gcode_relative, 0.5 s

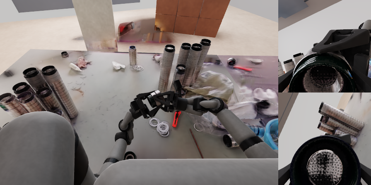R 470 -11 303, 21 98 3, 40 -5 -92, 67. L 475 -20 303, 30 -83 46, -82 -47 -33, 67. Base. Camera 64 62 771, 69 0 -72, 0 -100 0

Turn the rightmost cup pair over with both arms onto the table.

T1 G91 G1 X-0.8 Y-1.0 Z-1.0 A6.9 B3.0 C0.3 S60.0
T2 G91 G1 X0.2 Y-0.9 Z-2.7 A7.0 B3.0 C0.2 S49.6
